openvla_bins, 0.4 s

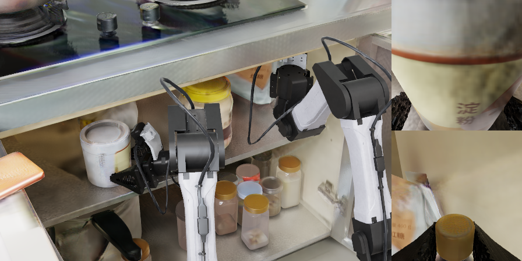R 249 -152 1565, 23 -59 78, 97 10 -21, 34. L -167 82 1425, -95 8 31, 23 -52 82, 94. Camera 861, -2 -84 -54

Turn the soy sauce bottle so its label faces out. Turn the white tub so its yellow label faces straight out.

129 127 127 129 129 130 68 124 128 129 128 128 128 252
